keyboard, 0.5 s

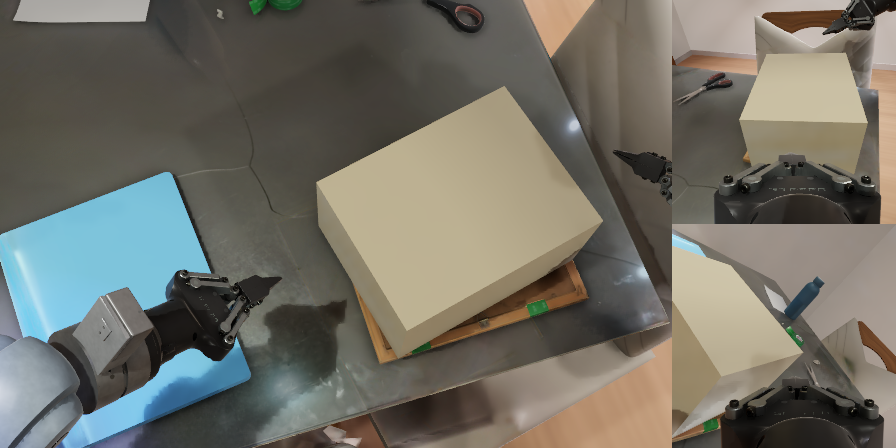R 317 843 417, -74 34 58, 28 -63 73, 0. L -64 841 268, 65 57 51, 58 7 -81, 0. Camera 1028, 0 93 37, 100 0 0

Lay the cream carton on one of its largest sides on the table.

R> a12 f5 w15 i2 q4 l3 L> d23 f6 w11 e2
